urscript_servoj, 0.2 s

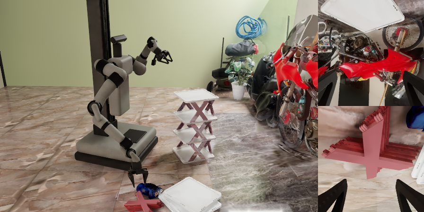R joints 16 53 -7 -90 -92 -14 -39, 333 -460 132, 28 -36 -89, 77 64 -1, 63. L joints 33 69 113 -142 23 -69 -89, 280 254 722, 80 -1 -60, 0 100 -1, 89. Camera 908 -1721 1124, -32 88 -34, 94 34 0
servoj([0.2800, 0.9251, -0.1236, -1.5684, -1.6026, -0.2432, -0.6850]) # right
rq_move(76) # right
servoj([0.5703, 1.2038, 1.9686, -2.4749, 0.3929, -1.2034, -1.5590]) # left
rq_move(2) # left

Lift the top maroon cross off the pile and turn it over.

servoj([0.2785, 0.9223, -0.1246, -1.5665, -1.6048, -0.2432, -0.6812]) # right
rq_move(75) # right
servoj([0.5693, 1.2109, 1.9679, -2.4662, 0.3962, -1.2049, -1.5633]) # left
